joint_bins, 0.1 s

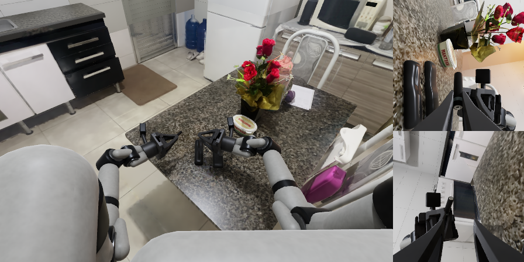R joints -1 -4 2 -78 39 56 -39, 572 31 123, 44 89 -12, 18 -22 -96, 31. L joints 2 11 13 -82 55 57 -41, 568 133 124, 62 -78 -9, -13 -22 97, 9. Torso joints 693. Base. Camera 67 60 685, 69 -1 -72, -1 -100 1

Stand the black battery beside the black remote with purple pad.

121 138 122 130 121 125 119 90 121 135 119 134 118 124 116 0 128 128 128 128
